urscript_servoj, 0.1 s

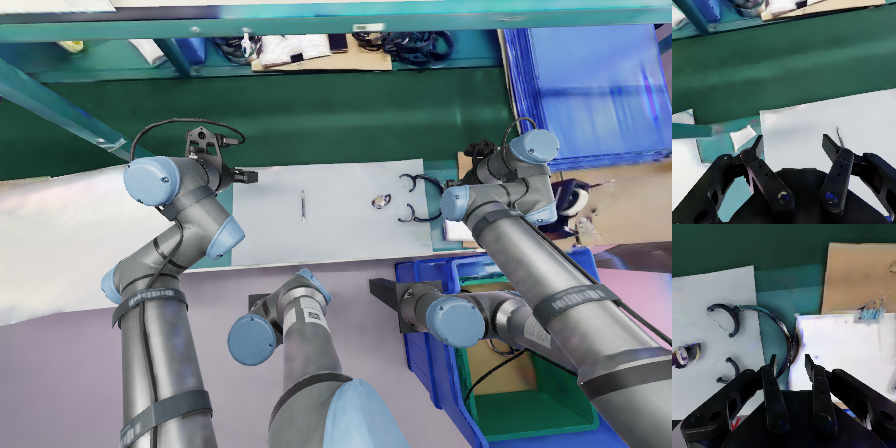R joints -90 -86 -134 -50 90 4, 368 -384 82, 0 0 -100, -9 -100 0, 46. L joints -55 -72 -137 -42 72 41, 439 298 184, 43 -7 -90, -18 -98 -1, 88. Camera 166 53 799, 17 -4 -98, -7 -100 3
servoj([-1.5747, -1.4949, -2.3385, -0.8754, 1.5775, 0.0721]) # right
rq_move(122) # right
servoj([-0.9564, -1.2540, -2.3858, -0.7393, 1.2624, 0.7240]) # left
rq_move(0) # left

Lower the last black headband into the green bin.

servoj([-1.5837, -1.5760, -2.3835, -0.7520, 1.5786, 0.0631]) # right
rq_move(120) # right
